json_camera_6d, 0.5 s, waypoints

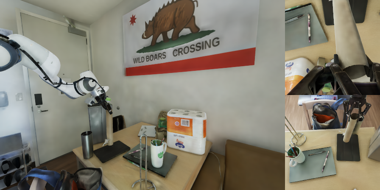R -259 136 902, 37 85 37, -62 -7 78, 43. Camera 568, -2 -99 -11
{"arm": {"position": [-0.259, 0.136, 0.902], "rotation": [-0.694, 0.523, -0.495, -0.616, -0.074, 0.785], "gripper": 0.043}}

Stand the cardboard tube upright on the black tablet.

{"arm": {"position": [-0.261, 0.182, 0.929], "rotation": [-0.687, 0.553, -0.471, -0.605, -0.077, 0.793], "gripper": 0.004}}
